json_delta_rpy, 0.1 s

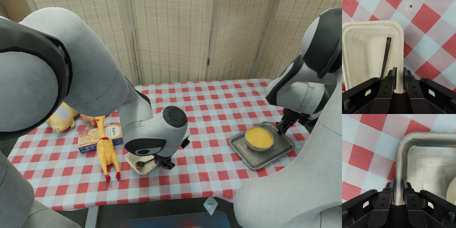R 466 -526 38, -3 0 -100, -42 91 1, 13. L 319 39 66, 18 20 -96, -73 -63 -26, 11. Camera -100 -8 762, 70 -1 -72, -4 -100 -2

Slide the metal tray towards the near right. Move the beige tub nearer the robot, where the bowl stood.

{"right": {"position": {"x": -1.5, "y": -1.1, "z": -1.6}, "grip": 0.00}, "left": {"position": {"x": -0.3, "y": 0.0, "z": -2.2}, "grip": 0.00}}
